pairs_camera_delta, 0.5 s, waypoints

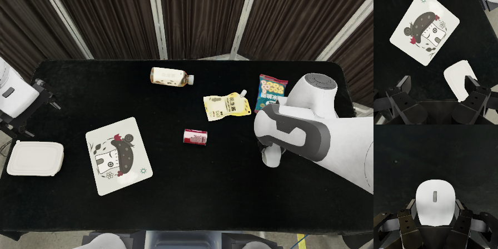R 300 87 777, -2 57 82, 100 6 -2, 58. L -376 -13 585, -2 40 92, -52 78 -35, 85. Camera 845, 0 -37 -93

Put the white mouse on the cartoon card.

R: position x=-222 y=-2 z=-20 rotation rx=-1.0 ry=+10.8 rz=+26.5 grip=-40 | L: position x=+0 y=+0 z=+0 rotation rx=+0.0 ry=+0.0 rz=-0.1
